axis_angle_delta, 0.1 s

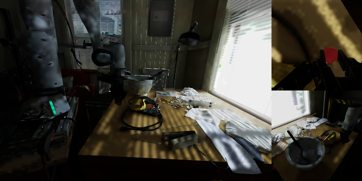R 340 -41 54, -1 0 -100, -44 90 0, 29. Camera 182 -676 324, 38 88 -28, 92 -40 2

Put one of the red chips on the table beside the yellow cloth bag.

position: -1.9 -0.6 -2.7; rotation: 0.12 -0.23 -0.97 1.1; gripper: 0.0
